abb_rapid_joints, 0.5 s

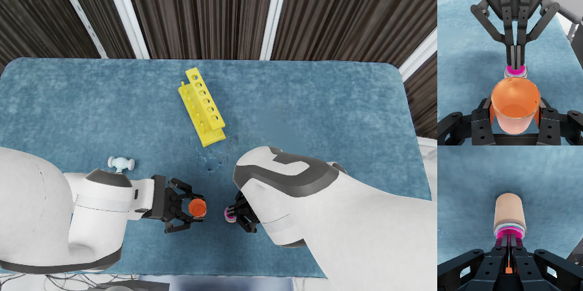R joints 37 -4 -7 -164 81 149 -7, 277 -26 79, -7 56 -83, -99 -10 1, 1. L joints 1 -2 -8 -169 -92 126 119, 274 66 87, 7 -82 -57, -100 -9 1, 41. Camera 137 -12 849, 39 5 -92, 9 -100 -2
T_ROB_R: MoveAbsJ [37.0,-3.9,-7.3,-163.8,81.4,149.0,-7.0], vmax, fine, tool0;
T_ROB_R: g_MoveTo 1.4;
T_ROB_L: MoveAbsJ [1.4,-2.0,-8.1,-168.9,-92.2,126.3,118.6], vmax, fine, tool0;
T_ROB_L: g_MoveTo 41.0;

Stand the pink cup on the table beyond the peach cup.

T_ROB_R: MoveAbsJ [36.9,-3.9,-7.5,-163.8,83.3,148.7,-8.3], vmax, fine, tool0;
T_ROB_R: g_MoveTo 0.3;
T_ROB_L: g_MoveTo 1.2;
